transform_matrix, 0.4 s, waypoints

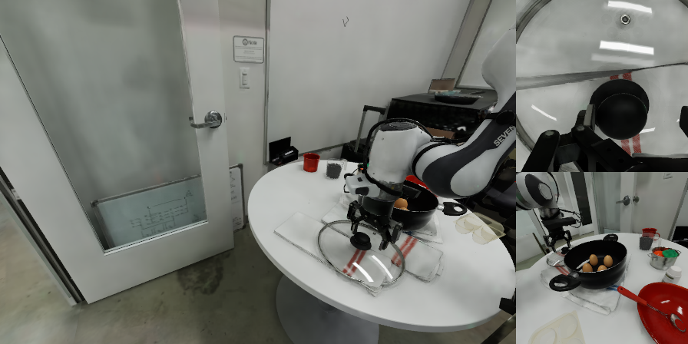R 510 186 57, -5 0 -100, -100 -1 5, 76. Camera 338 711 516, 72 -52 -46, -58 -81 1
matrix: 0.006 -0.999 -0.046 0.510 -1.000 -0.006 0.002 0.186 -0.002 0.046 -0.999 0.057; gripper: 0.076

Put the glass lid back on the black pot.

matrix: -0.013 -1.000 -0.002 0.523 -1.000 0.013 -0.002 0.189 0.002 0.002 -1.000 0.059
